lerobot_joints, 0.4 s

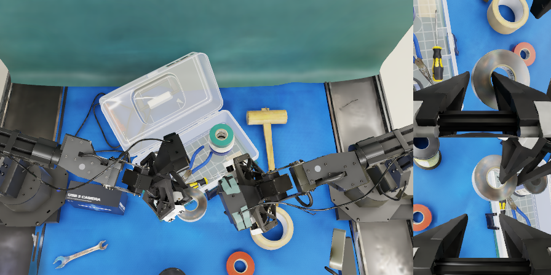R joints 19 -9 15 -14 50 -1, -97 -54 264, 0 59 -81, 90 36 26, 37. L joints -12 -7 23 19 34 -50, -62 29 212, 3 -64 -77, -90 -35 25, 26. Camera -282 2 1018, 40 -2 -91, -2 -100 2
{"right_j1.pos": 19.0, "right_j2.pos": -9.1, "right_j3.pos": 14.9, "right_j4.pos": -14.3, "right_j5.pos": 50.0, "right_j6.pos": -1.2, "right_grip.pos": 56, "left_j1.pos": -12.5, "left_j2.pos": -6.6, "left_j3.pos": 22.8, "left_j4.pos": 19.1, "left_j5.pos": 34.3, "left_j6.pos": -50.3, "left_grip.pos": 39}

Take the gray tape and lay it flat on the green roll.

{"right_j1.pos": 20.4, "right_j2.pos": -8.1, "right_j3.pos": 13.0, "right_j4.pos": -16.7, "right_j5.pos": 49.7, "right_j6.pos": -1.2, "right_grip.pos": 58, "left_j1.pos": -10.6, "left_j2.pos": -5.6, "left_j3.pos": 19.3, "left_j4.pos": 16.1, "left_j5.pos": 34.8, "left_j6.pos": -45.8, "left_grip.pos": 0}
